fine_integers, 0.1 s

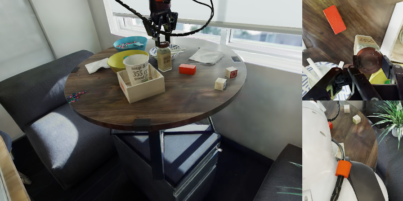R 718 -116 132, -2 -2 -100, -99 14 2, 44. Camera 234 -586 366, 51 62 -59, 71 -70 -11
71844,-11609,13159,20457,-23432,-1,4397

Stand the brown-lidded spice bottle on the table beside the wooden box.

72532,-11623,11238,20503,-23737,-35,338
